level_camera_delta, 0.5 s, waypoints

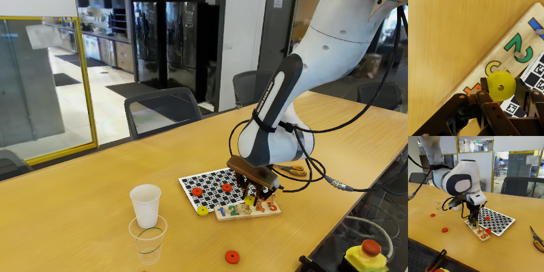R 171 535 680, -8 99 8, -80 -11 59, 37. Camera 593, 2 42 91, 100 -4 0

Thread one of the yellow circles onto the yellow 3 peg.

R499507502500500500463
